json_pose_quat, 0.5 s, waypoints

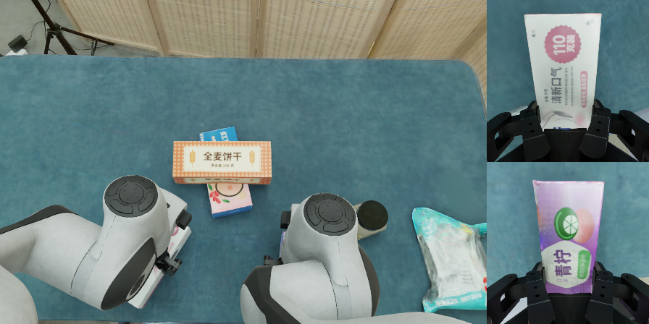R 284 -139 69, -20 2 -98, -10 -100 0, 48. L 312 157 67, -17 11 -98, -48 -88 -2, 52. Camera 240 -29 852, 36 0 -93, 2 -100 1
{"right": {"position": [0.284, -0.139, 0.069], "rotation": [0.004, -0.994, 0.048, 0.101], "gripper": 0.048}, "left": {"position": [0.312, 0.157, 0.067], "rotation": [0.033, -0.964, 0.246, 0.097], "gripper": 0.052}}

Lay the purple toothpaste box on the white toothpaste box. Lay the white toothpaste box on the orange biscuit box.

{"right": {"position": [0.276, -0.143, 0.084], "rotation": [0.007, -0.993, 0.050, 0.107], "gripper": 0.008}, "left": {"position": [0.302, 0.156, 0.086], "rotation": [0.028, -0.961, 0.256, 0.102], "gripper": 0.012}}
